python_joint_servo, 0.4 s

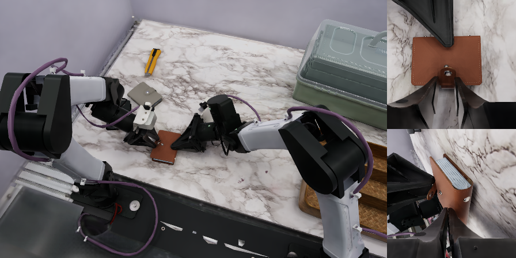R joints 52 126 69 20 -37 66, 208 169 31, -8 88 -47, 2 -47 -88, 0. L joints 13 84 38 -56 57 108, 194 231 44, 7 -84 -54, -100 -8 -2, 20. Camera -119 0 714, 49 16 -85, 30 -95 -1
right.servo_j([0.910, 2.193, 1.196, 0.356, -0.645, 1.155])
right.gripper.move(0.000)
left.servo_j([0.232, 1.473, 0.655, -0.986, 0.994, 1.882])
left.gripper.move(0.020)

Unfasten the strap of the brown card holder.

right.servo_j([0.913, 2.188, 1.189, 0.341, -0.632, 1.155])
left.servo_j([0.243, 1.471, 0.683, -1.038, 0.966, 1.881])
left.gripper.move(0.016)
